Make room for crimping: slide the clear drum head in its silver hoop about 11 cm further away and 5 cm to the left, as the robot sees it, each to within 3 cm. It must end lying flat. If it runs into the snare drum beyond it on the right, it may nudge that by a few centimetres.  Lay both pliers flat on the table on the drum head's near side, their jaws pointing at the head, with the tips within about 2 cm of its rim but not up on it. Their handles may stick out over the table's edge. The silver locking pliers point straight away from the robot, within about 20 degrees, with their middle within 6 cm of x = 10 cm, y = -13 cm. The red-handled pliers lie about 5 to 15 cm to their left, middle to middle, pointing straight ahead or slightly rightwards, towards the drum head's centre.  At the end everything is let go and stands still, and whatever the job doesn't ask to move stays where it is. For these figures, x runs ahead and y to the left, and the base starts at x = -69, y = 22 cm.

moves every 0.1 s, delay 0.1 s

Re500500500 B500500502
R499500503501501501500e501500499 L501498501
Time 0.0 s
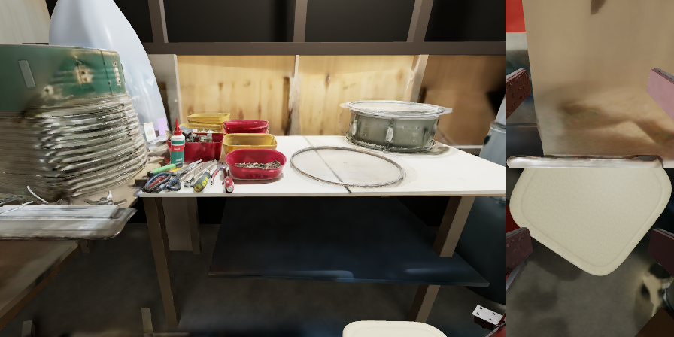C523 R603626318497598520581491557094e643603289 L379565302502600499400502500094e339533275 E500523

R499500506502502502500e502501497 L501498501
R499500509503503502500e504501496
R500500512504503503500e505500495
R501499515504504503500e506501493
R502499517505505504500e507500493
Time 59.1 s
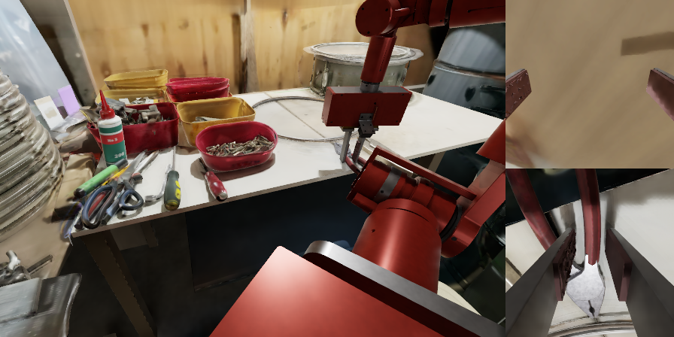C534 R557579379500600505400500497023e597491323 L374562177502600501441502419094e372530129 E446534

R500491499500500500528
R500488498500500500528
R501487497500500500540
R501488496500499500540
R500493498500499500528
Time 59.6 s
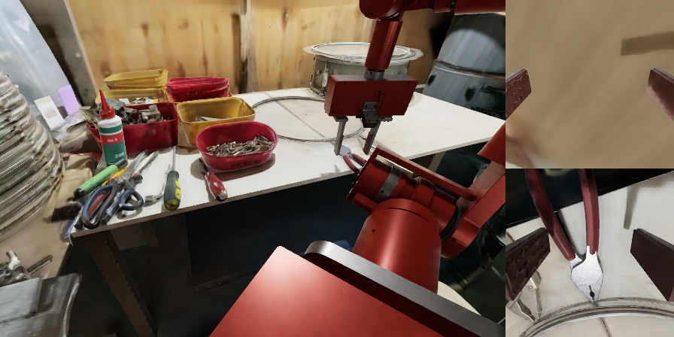C534 R557574378500600505400500497085e597491321 L374562177502600501441502419094e372530129 E446534

R500498499500500500508
hold
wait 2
R503494501501498500500e503502497
R512478502502494500500e508505492
R524461500503489500500e514509486
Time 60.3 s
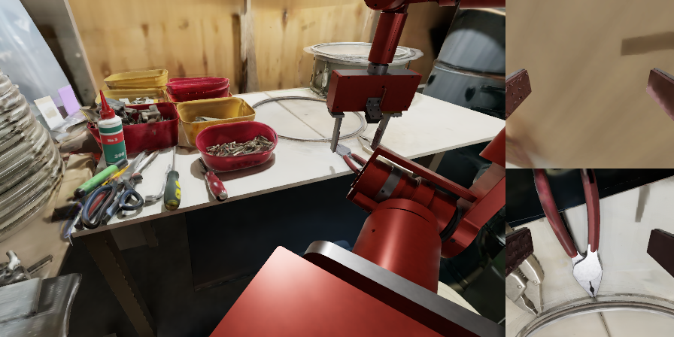C534 R559569378499600506400500492093e599492318 L374562177502600501441502419094e372530129 E446534

R533452495503487500500e518513483
R536452489503487501500e518514482
R533461486502489502500e515513484
R523476488501493501500e510509490
R509491495e504504496
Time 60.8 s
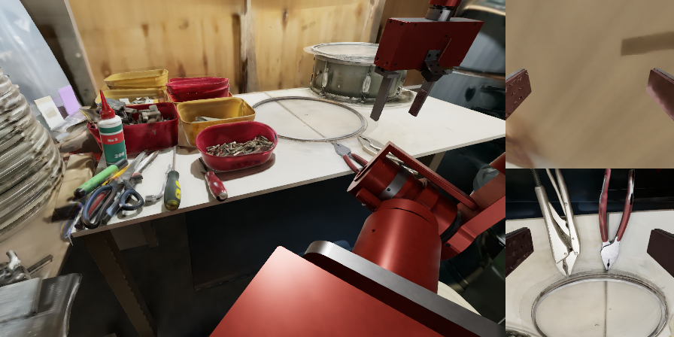C534 R575548373496599510404499471093e605497311 L374562177502600501441502419094e372530129 E446534

R502499499
hold
hold
hold
hold
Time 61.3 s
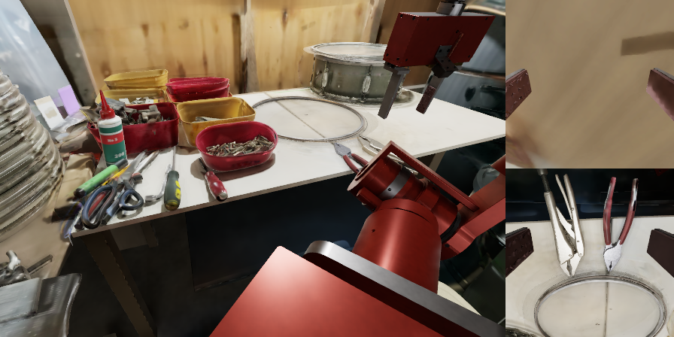C534 R576548373496599510404499471093e606497311 L374562177502600501441502419094e372530129 E446534

hold
hold
hold
hold
hold
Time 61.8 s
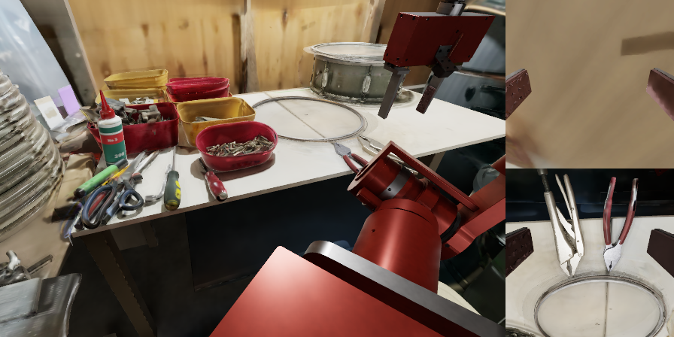C534 R576548373496599510404499471093e606497311 L374562177502600501441502419094e372530129 E446534

hold
hold
hold
hold
hold
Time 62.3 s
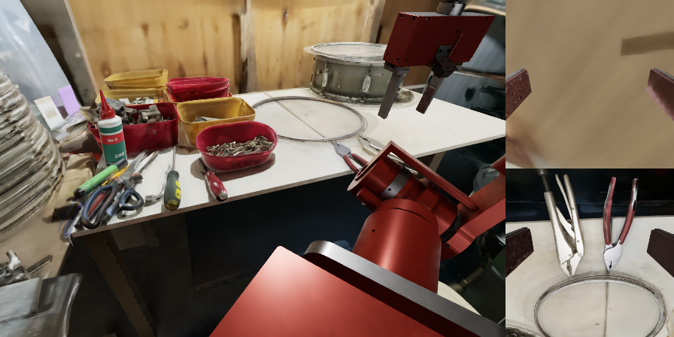C534 R576548373496599510404499471093e606497311 L374562177502600501441502419094e372530129 E446534

done
